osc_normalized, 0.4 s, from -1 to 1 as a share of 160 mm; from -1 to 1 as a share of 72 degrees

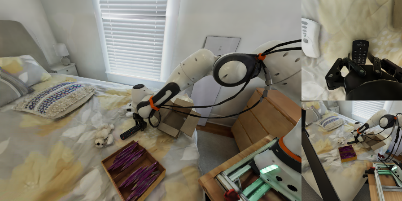R 570 434 -10, 1 0 -100, -97 -24 0, 72. Camera 26 615 624, 74 -36 -56, -42 -91 4

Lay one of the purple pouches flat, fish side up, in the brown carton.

[0.000, -0.002, 0.008, 0.000, 0.000, 0.000, -0.62]
